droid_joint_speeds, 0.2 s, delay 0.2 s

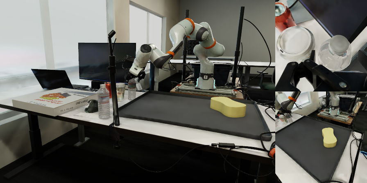R joints -10 50 -27 -78 -23 112 -65, 525 -472 143, -47 -51 -72, -74 67 1, 86. Camera 1816 165 409, -88 -41 -23, -42 91 0

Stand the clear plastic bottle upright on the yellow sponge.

[0.01, -0.02, 0.00, -0.03, -0.02, 0.03, 0.00, 0.72]
